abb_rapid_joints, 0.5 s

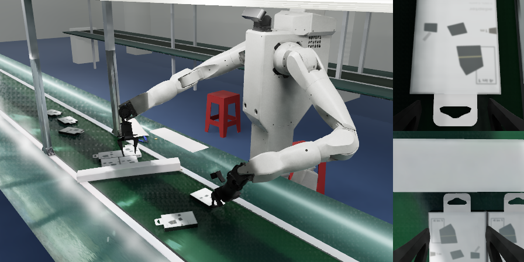R joints -62 -28 74 49 -8 -16 67, 747 -159 87, 2 37 -93, 100 -8 -1, 59. L joints -8 51 -9 -94 -1 16 63, 461 365 21, 18 -51 -84, -94 -33 0, 70. Camera 1061 1696 879, -33 -88 -34, -94 35 0
T_ROB_R: MoveAbsJ [-61.9,-28.3,74.2,49.3,-8.0,-16.3,66.6], vmax, fine, tool0;
T_ROB_R: g_MoveTo 59.3;
T_ROB_L: MoveAbsJ [-8.1,50.8,-9.1,-94.0,-1.3,16.1,62.9], vmax, fine, tool0;
T_ROB_L: g_MoveTo 69.6;

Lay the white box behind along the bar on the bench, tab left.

T_ROB_R: MoveAbsJ [-61.2,-27.9,72.9,49.2,-6.3,-16.1,67.1], vmax, fine, tool0;
T_ROB_R: g_MoveTo 59.0;
T_ROB_L: MoveAbsJ [-8.1,50.8,-9.1,-94.0,-1.4,16.0,62.8], vmax, fine, tool0;
T_ROB_L: g_MoveTo 70.7;
